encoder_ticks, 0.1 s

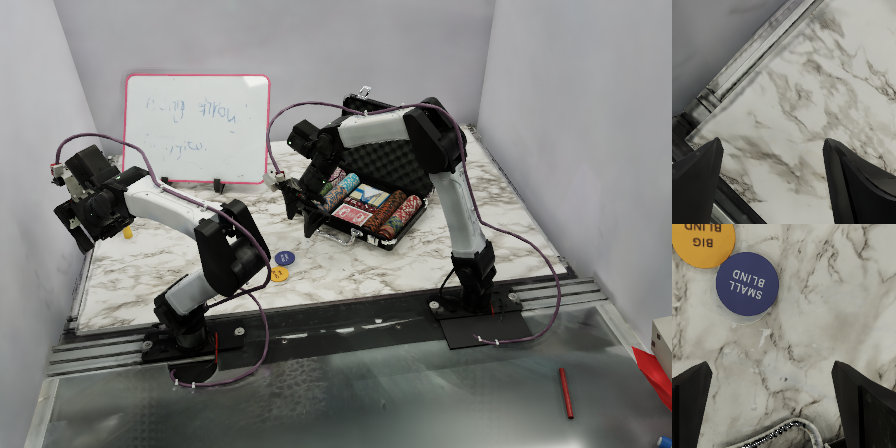R joints 46 114 89 -47 -36 -66, 254 54 83, -24 60 -76, 91 42 5, 74. L joints 46 46 44 -39 1 0, 167 478 169, 52 54 -66, 72 -70 -1, 61. Camera -797 143 928, 77 -13 -63, -17 -99 0
2566,3351,3060,1515,1641,1299,74,2571,2568,2549,1605,2057,2049,61

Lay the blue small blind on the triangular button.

2586,3391,3108,1436,1605,1242,74,2571,2568,2549,1605,2057,2049,62
